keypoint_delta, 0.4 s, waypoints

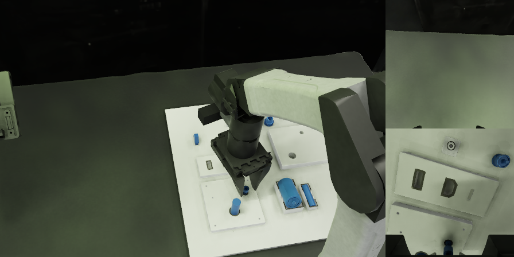R 122 671 385, 0 100 0, 90 0 44, 30. L -323 499 383, -15 72 68, 98 0 21, 73. Camera 714, 1 78 63, 100 -2 0

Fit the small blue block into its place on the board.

R471461537496500513492501499 L500500500
